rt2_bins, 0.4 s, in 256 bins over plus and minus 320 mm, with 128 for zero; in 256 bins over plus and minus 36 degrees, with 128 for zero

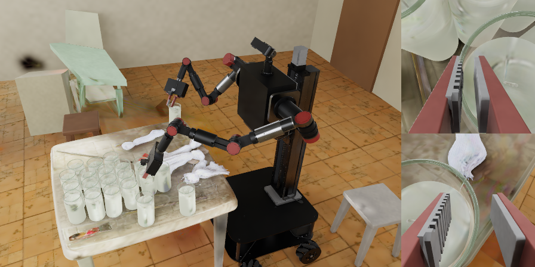R 378 -501 147, 52 38 -77, 58 -81 -1, 28. L 679 110 144, 46 -15 -87, -32 -95 -1, 8. Camera 875 1408 1265, -29 -77 -56, -94 35 0

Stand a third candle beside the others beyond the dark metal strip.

0 139 138 148 127 128 128 153 126 141 153 127 127 128 255
